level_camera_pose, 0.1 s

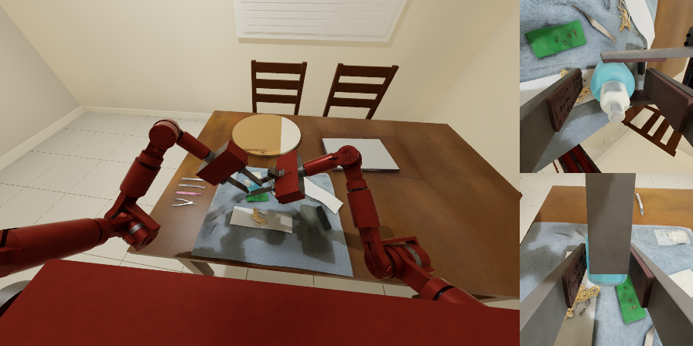R -14 491 363, -81 58 8, 10 0 100, 34. L -24 483 365, 70 71 -7, 71 -70 -6, 57. Base. Head 6 49. Camera 616, 0 75 66, 100 0 0
R497623341419558508510500600034 L494621341570571493571430494057 B500500500 E500500

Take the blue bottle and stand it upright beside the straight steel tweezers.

R497623341419558508510500600000 L494621341570571493571430494051
